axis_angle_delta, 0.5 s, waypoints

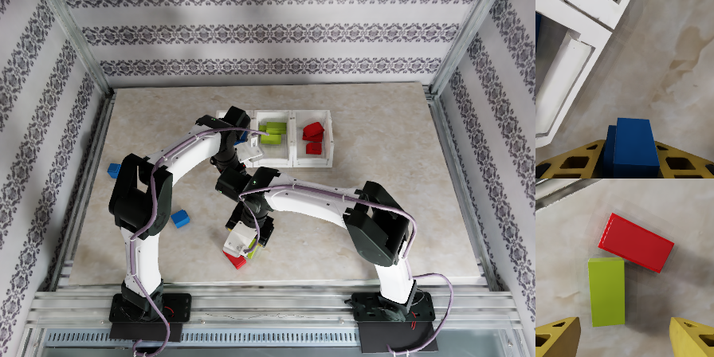R 168 63 80, -12 22 -97, 42 89 15, 54. L 358 108 72, 12 -7 -99, -85 -53 -6, 23. Camera -163 -1 960, 49 1 -87, 0 -100 -1

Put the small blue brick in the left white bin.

right rotation: 0.86 -0.50 -0.06 0.1; gripper: 5.6
left position: 5.1 1.5 1.9; rotation: -0.09 -0.02 1.00 54.0; gripper: 0.0
